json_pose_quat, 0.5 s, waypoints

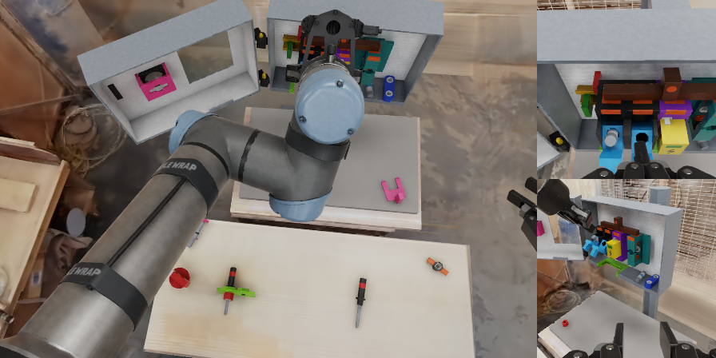R 448 -280 1215, 74 53 -41, 58 -82 0, 34. L 683 23 1184, 70 -4 -71, -7 -100 -1, 0. Camera 247 80 1769, 35 5 -94, 5 -100 -3
{"right": {"position": [0.448, -0.280, 1.215], "rotation": [0.164, -0.801, -0.254, -0.516], "gripper": 0.034}, "left": {"position": [0.683, 0.023, 1.184], "rotation": [0.007, 0.925, -0.037, 0.378], "gripper": 0.000}}

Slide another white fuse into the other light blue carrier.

{"left": {"position": [0.660, -0.105, 1.050], "rotation": [-0.022, 0.765, 0.026, 0.643], "gripper": 0.030}}
